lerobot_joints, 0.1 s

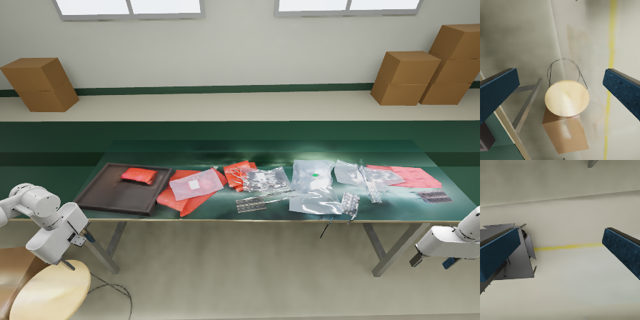R joints -67 35 70 -72 57 87 1, 395 -616 116, 0 -1 -100, -8 -100 0, 94. L joints -121 -47 144 -75 -54 71 76, 446 568 110, 0 0 -100, -98 19 0, 94. Torso joints 368. Base. Camera 58 2 879, 75 1 -66, 0 -100 -1
{"right_j1.pos": -67.1, "right_j2.pos": 35.0, "right_j3.pos": 70.3, "right_j4.pos": -72.4, "right_j5.pos": 57.2, "right_j6.pos": 86.7, "right_j7.pos": 0.8, "right_grip.pos": 100, "left_j1.pos": -121.3, "left_j2.pos": -47.3, "left_j3.pos": 143.9, "left_j4.pos": -74.9, "left_j5.pos": -53.5, "left_j6.pos": 71.4, "left_j7.pos": 76.3, "left_grip.pos": 100, "t1.pos": 368.1, "forward.pos": 0.0, "left.pos": 0.0, "turn_left.pos": 0.0}

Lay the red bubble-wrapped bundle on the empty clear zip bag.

{"right_j1.pos": -67.1, "right_j2.pos": 35.0, "right_j3.pos": 70.3, "right_j4.pos": -72.4, "right_j5.pos": 57.2, "right_j6.pos": 86.7, "right_j7.pos": 0.8, "right_grip.pos": 100, "left_j1.pos": -121.3, "left_j2.pos": -47.4, "left_j3.pos": 143.9, "left_j4.pos": -74.9, "left_j5.pos": -53.5, "left_j6.pos": 71.4, "left_j7.pos": 76.3, "left_grip.pos": 100, "t1.pos": 368.1, "forward.pos": 9.9, "left.pos": -1.0, "turn_left.pos": 0.0}
